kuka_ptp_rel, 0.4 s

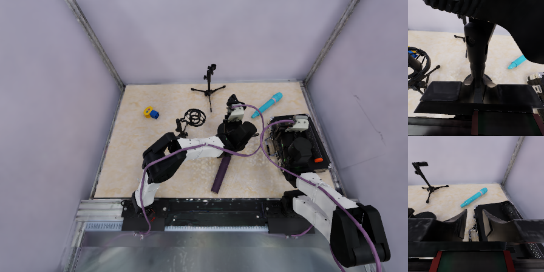R joints 7 53 11 43 11 0, 330 -295 178, 100 -5 -1, -5 -100 0, 39. L joints -61 120 82 7 -63 -28, 375 -71 139, 97 9 -24, 10 -100 0, 17. Camera -109 18 862, 49 4 -87, 1 -100 -4

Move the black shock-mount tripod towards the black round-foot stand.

R: PTP_REL {A1 0.03, A2 0.14, A3 -0.21, A4 0.37, A5 0.16, A6 -0.02}
R: GRIP(39.5)
L: PTP_REL {A1 0.18, A2 10.06, A3 11.94, A4 -16.97, A5 -2.88, A6 -14.92}
L: GRIP(0.0)
